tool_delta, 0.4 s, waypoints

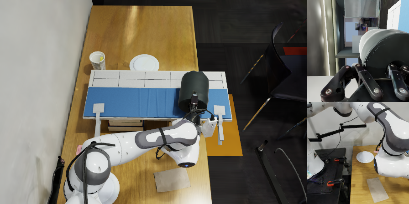R 188 1074 755, 17 0 98, 0 100 0, 47. Camera 1369, 0 83 56, 100 0 0

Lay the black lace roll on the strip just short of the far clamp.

R502501497500499500462
